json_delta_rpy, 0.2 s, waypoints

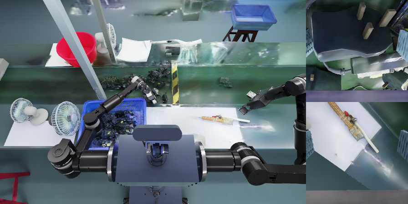R 307 -490 433, 32 -3 -95, 63 -74 23, 84. L 604 19 24, 34 -18 -92, 87 43 24, 84. Camera -140 7 1266, 49 1 -87, 0 -100 -1

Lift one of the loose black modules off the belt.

{"left": {"position": {"x": 1.0, "y": -0.9, "z": -1.8}, "rotation": {"roll": -0.1, "pitch": 0.1, "yaw": -0.1}}}
